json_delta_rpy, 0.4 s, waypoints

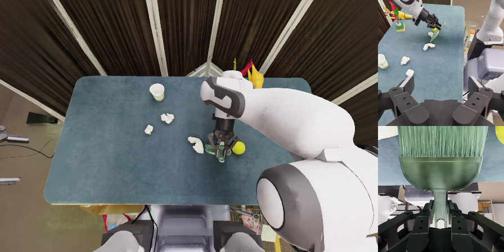R 385 -158 134, -83 7 -56, -8 -100 0, 21. L 292 378 439, 10 -71 -70, -99 -14 0, 85. Camera 224 -16 849, 37 -1 -93, 1 -100 1

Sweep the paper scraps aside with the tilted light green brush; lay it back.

{"right": {"position": {"x": 40.7, "y": 9.1, "z": -0.6}, "rotation": {"roll": 0.0, "pitch": 0.0, "yaw": -18.2}, "grip": 0.00}, "left": {"position": {"x": -0.1, "y": 0.2, "z": -0.1}, "rotation": {"roll": -0.1, "pitch": 0.0, "yaw": 0.1}}}
